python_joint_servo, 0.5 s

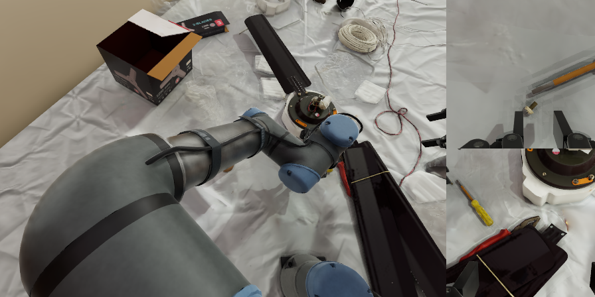R joints -128 -91 -102 -82 120 260, 372 -540 259, 25 43 -87, 87 -50 0, 88. L joints -135 -114 -104 -52 90 -30, 316 -255 46, 0 0 -100, -26 -96 0, 26. Camera 70 -3 750, 45 0 -89, 1 -100 0
right.servo_j([-2.228, -1.592, -1.781, -1.424, 2.091, 4.539])
right.gripper.move(0.088)
left.servo_j([-2.354, -1.983, -1.821, -0.903, 1.575, -0.531])
left.gripper.move(0.026)

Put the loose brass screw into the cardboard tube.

left.servo_j([-2.347, -2.026, -1.855, -0.829, 1.575, -0.525])
left.gripper.move(0.024)
